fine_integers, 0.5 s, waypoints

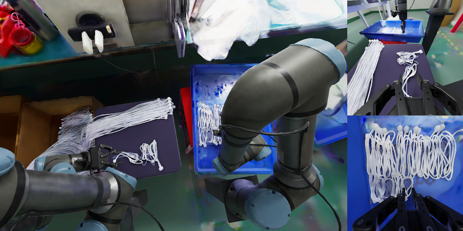R 293 -292 -242, 1 0 -100, -16 -99 0, 22. L 252 242 -147, 2 -74 -67, -100 -3 1, 45. Camera 166 -4 752, 27 -4 -96, -16 -99 0
29311,-29234,-24201,31304,-2482,116,2181,25239,24209,-14674,17550,-16982,7763,4485

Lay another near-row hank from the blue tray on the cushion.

29351,-29204,-26403,31298,-2480,106,2194,25238,24207,-14674,17537,-16986,7771,4498
